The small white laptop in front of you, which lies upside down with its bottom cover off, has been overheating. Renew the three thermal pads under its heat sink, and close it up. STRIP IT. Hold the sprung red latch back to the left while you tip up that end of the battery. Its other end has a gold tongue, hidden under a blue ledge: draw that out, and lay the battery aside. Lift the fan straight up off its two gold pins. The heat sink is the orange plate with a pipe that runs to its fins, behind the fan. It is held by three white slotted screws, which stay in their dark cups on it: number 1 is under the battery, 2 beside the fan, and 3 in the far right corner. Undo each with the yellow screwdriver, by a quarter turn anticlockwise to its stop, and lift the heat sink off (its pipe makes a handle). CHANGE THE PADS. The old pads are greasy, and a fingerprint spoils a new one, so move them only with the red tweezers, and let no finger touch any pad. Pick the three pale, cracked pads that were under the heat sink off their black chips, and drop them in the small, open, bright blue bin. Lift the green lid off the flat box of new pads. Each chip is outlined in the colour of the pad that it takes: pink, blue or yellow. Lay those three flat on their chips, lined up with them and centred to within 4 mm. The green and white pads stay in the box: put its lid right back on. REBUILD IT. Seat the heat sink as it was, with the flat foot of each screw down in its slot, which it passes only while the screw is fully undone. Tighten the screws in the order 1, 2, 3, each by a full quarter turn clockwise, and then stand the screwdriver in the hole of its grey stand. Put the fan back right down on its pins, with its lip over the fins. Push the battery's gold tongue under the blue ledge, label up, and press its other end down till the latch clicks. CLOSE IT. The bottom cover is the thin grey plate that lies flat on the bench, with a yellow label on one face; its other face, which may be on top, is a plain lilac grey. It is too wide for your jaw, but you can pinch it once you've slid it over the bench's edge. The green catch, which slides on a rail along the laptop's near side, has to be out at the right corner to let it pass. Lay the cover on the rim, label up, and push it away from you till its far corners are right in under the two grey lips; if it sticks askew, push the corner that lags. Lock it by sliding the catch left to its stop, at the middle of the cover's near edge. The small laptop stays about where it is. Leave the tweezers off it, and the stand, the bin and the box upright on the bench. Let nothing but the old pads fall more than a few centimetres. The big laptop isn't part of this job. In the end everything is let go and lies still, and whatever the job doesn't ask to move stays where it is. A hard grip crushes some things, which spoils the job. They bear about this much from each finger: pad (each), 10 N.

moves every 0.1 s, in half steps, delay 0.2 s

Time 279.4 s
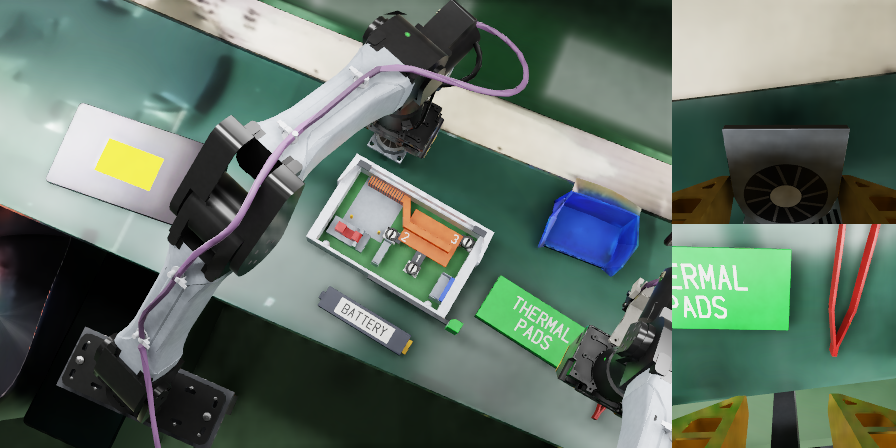C577 R573744256500600500586500449036 L517760337502600502586500449049

L499508496
hold
hold
hold
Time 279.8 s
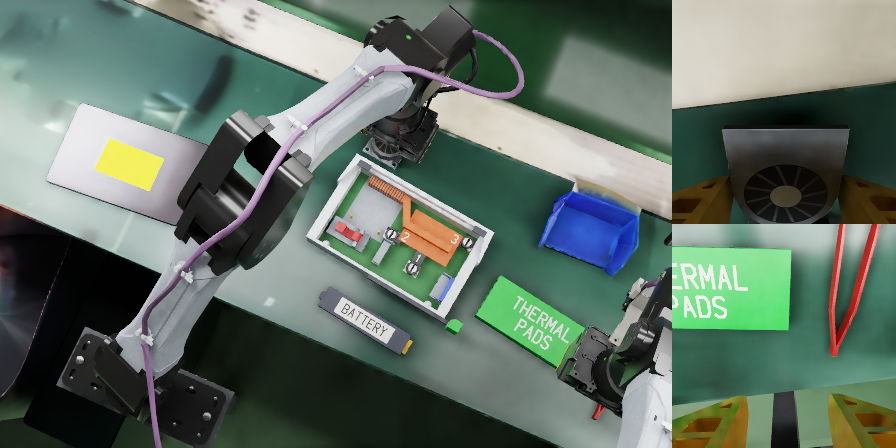C577 R573744256500600500586500449036 L516764336500600500586500449049

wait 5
L500500500
hold
L500500500500500500514
L500500500500500500512
L500500500500500500509
hold
hold
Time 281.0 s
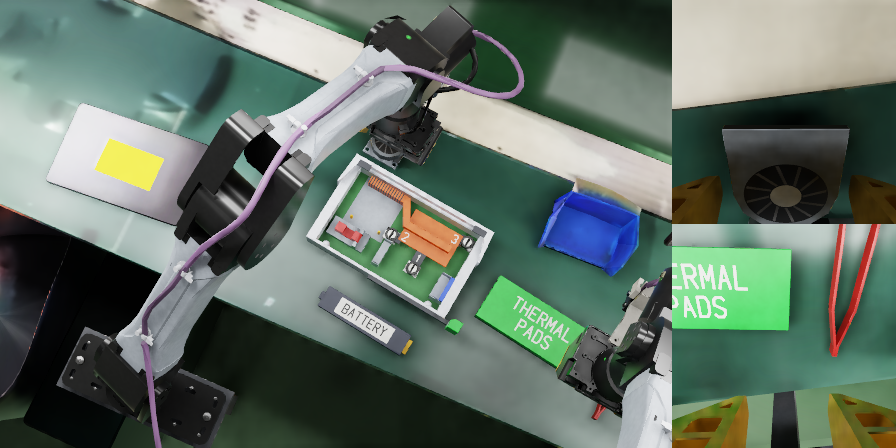C577 R573744256500600500586500449036 L516764336500600500586500449061

hold
L500490500
L500478500
L500466500
L501454502
L501432502
L498414501
L497396497
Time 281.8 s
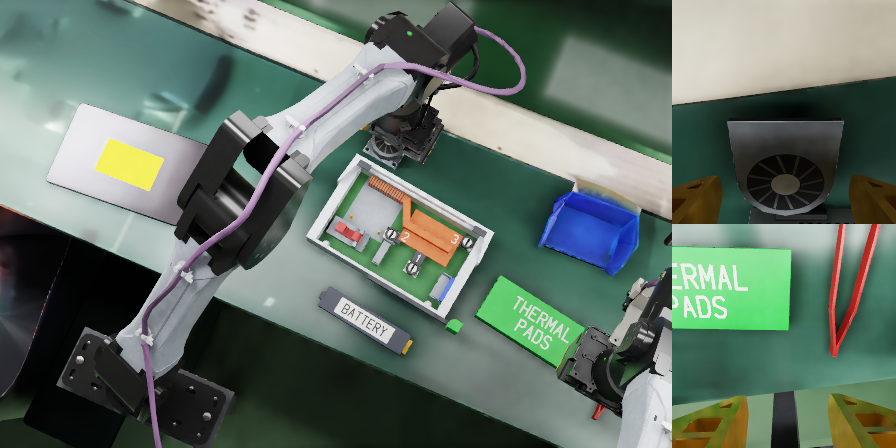C577 R573744256500600500586500449036 L517760337500600500586500449061

L493388494
L485386489
L478388483495502504500
L448408475492514507500
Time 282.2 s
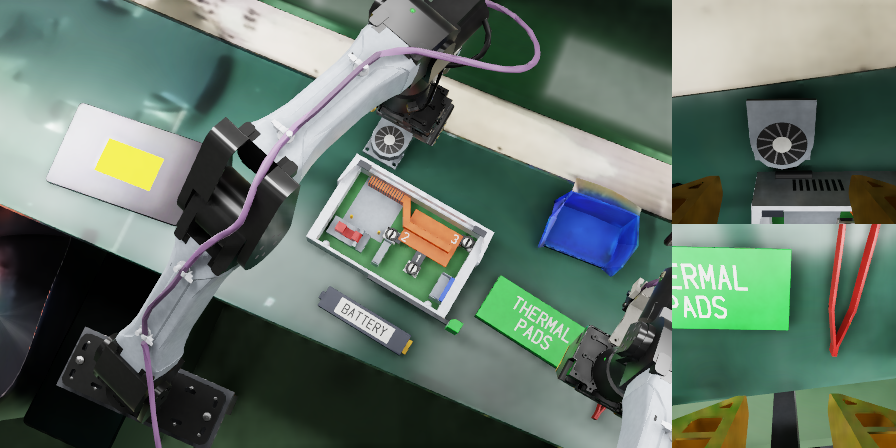C577 R573744256500600500586500449036 L519745339503600503586499449061

L422428470493524509500
L388456464491538510500
L374450467497546503500
L382442477506552493500
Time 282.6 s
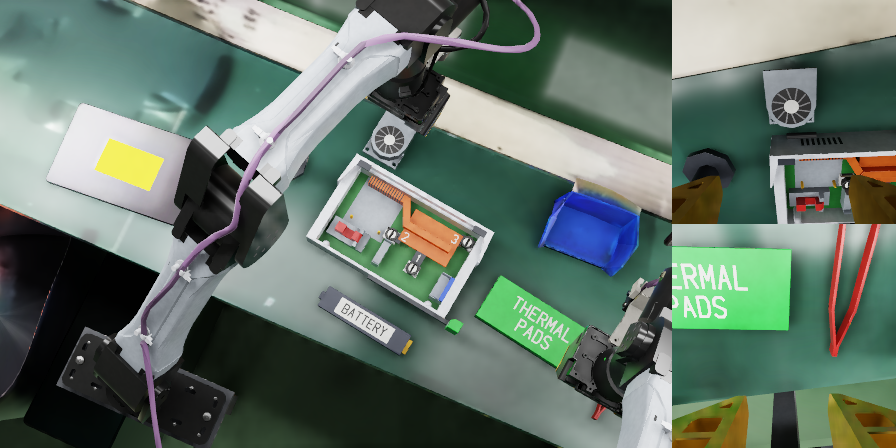C577 R573745256500600500586500449036 L510738336497600496581500441061

L402446491514554486500
L419460497514552486500
L429472500513550489500
L445486502513542489500
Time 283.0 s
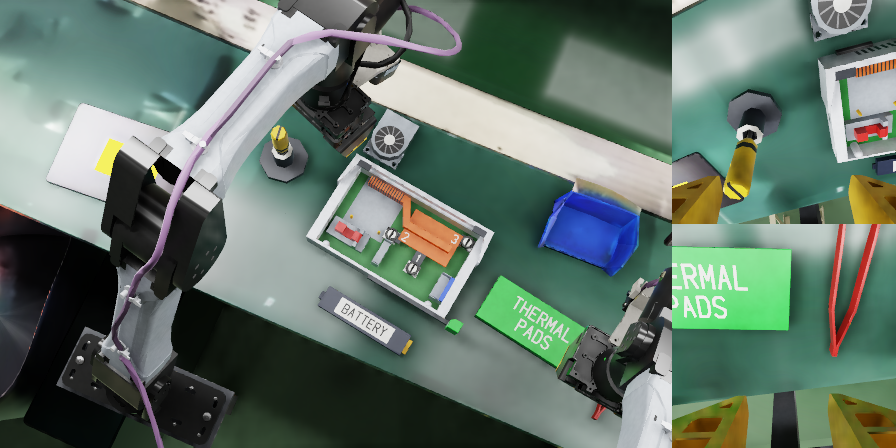C577 R573745256500600500586500449036 L490734330496600494566498425061

L453496501513536491500
L474502504513526491500
L490506508513516491500
L501502513514510492500
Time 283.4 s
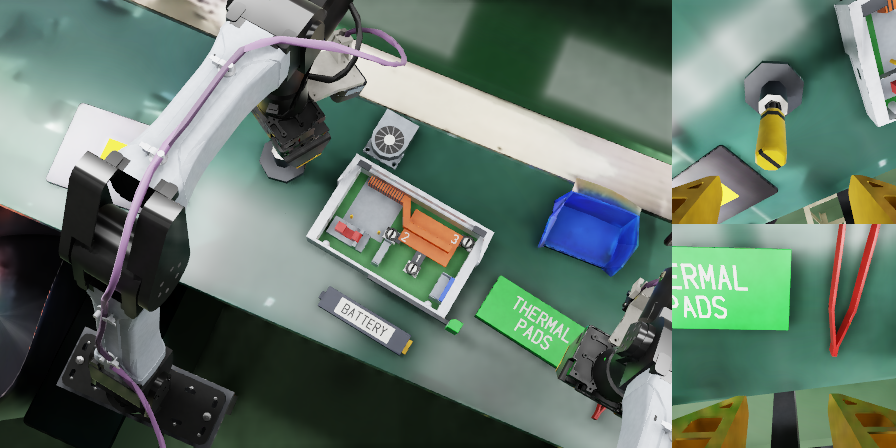C577 R573745256500600500586500449036 L481737329496600493552496415061

L502498512514504492500
L502486512514502492500
L502480510512500493500
L501476508512500493500
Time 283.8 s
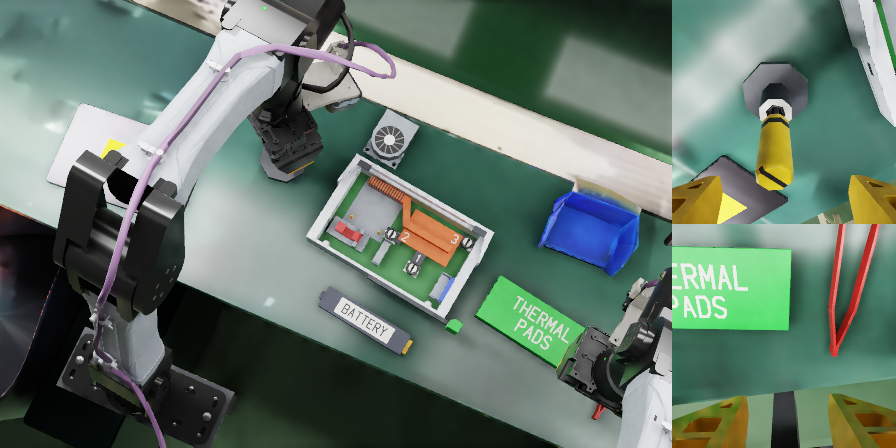C577 R573745256500600500586500449036 L481741329497600494548496413061

L500476506510500494500
L500474506510500494500
L500474504510500494500
L500476504509500495500
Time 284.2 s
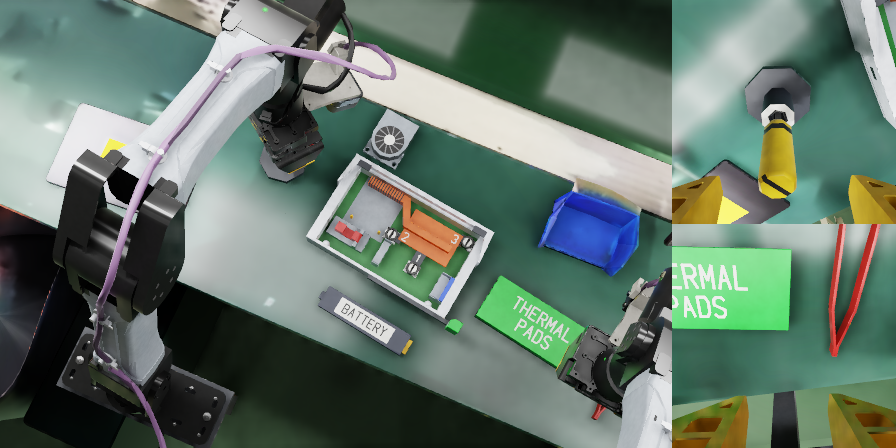C577 R573745256500600500586500449036 L481741330497600495548497412061

L499484503507500495500
L499496503
hold
hold
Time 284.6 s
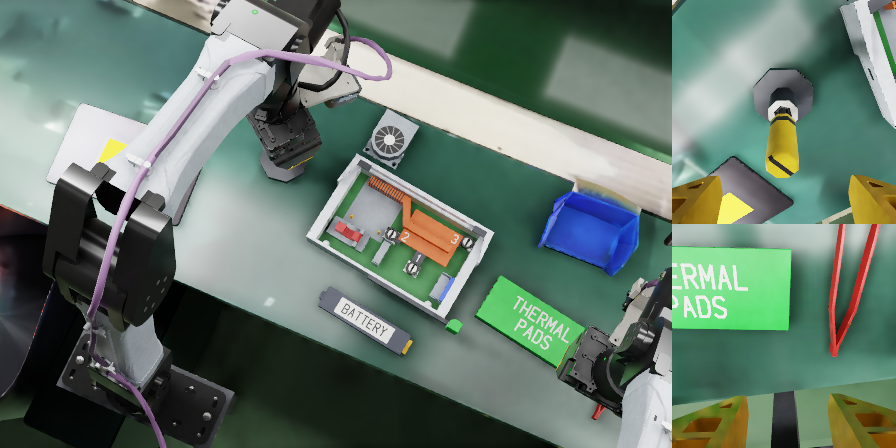C577 R573745256500600500586500449036 L481737330500600500548500412061

hold
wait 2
L502514499
L500528500498498501500
L500542500
